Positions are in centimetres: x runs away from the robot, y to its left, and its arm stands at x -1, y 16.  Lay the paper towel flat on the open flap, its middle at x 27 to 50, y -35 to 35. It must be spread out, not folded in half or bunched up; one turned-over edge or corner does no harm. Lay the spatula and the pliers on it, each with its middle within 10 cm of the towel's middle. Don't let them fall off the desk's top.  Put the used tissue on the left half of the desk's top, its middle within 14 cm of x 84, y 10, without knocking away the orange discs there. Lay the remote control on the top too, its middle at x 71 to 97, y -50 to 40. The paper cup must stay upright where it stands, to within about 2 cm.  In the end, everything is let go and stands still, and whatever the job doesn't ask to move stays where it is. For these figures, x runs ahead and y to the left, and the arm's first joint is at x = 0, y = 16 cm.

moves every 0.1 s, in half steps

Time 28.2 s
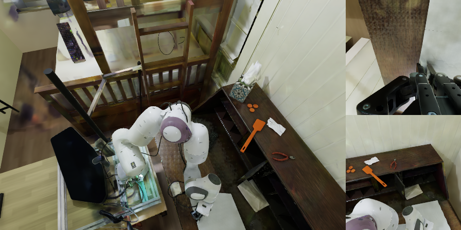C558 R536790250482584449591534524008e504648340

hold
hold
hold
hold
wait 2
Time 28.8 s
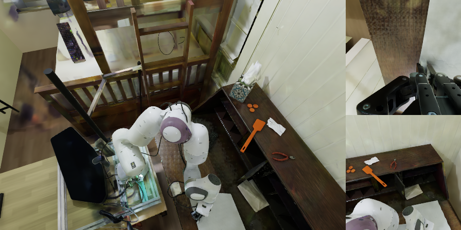C558 R535790249482584450591534524008e504648340

hold
hold
R502500502500500502531
R502500502500500502531
R502500502500500502530
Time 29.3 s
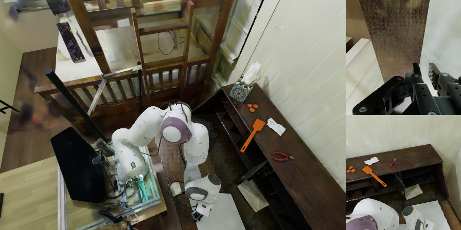C558 R535790249482585450591534524024e504648340

R502498502500500502520
R502468502500500502512
R502438504
R521398528504504498500
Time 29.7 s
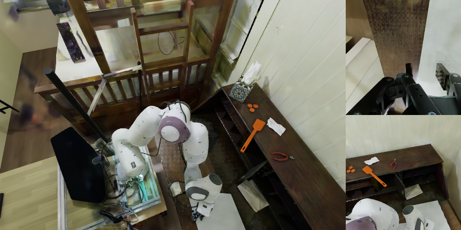C558 R536786249481584449591534524040e501645340

R536370557508508495500
R558368597515516490500
R573376623521522488500
R582386635525530485500
